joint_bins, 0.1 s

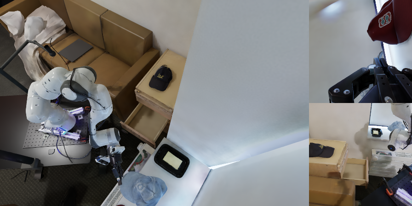R joints 10 49 -32 -130 -116 110 104, 426 -442 155, 23 -97 8, 19 -3 -98, 3. Camera 622 -485 1258, 4 45 -89, 100 -7 0

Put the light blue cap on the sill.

126 134 129 134 129 129 129 0
